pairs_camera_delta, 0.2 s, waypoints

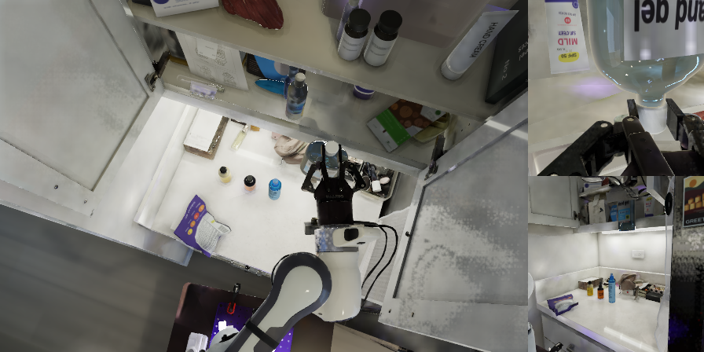R 146 -56 803, -1 -98 22, -100 1 2, 30. Camera 1433, 0 -30 -95

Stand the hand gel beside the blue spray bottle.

position x=+8 y=+26 z=+70 rotation rx=-1.7 ry=-1.0 rz=+0.0 grip=-30
